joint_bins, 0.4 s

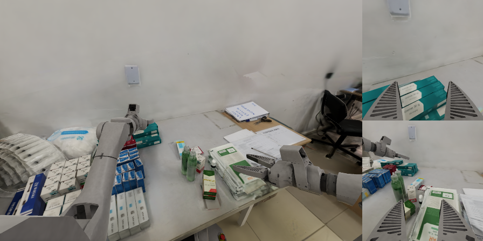R joints -119 -23 33 -135 17 -37 54, 189 -241 169, 70 57 -43, 62 -78 -2, 92. L joints 68 0 -1 -103 0 54 -1, 513 238 166, 90 1 -43, 1 -100 0, 119. Base. Camera -237 25 613, 86 -2 -51, -1 -100 2

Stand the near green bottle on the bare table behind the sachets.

133 120 94 121 121 135 129 164 128 128 128 128 128 128 128 252 128 128 128
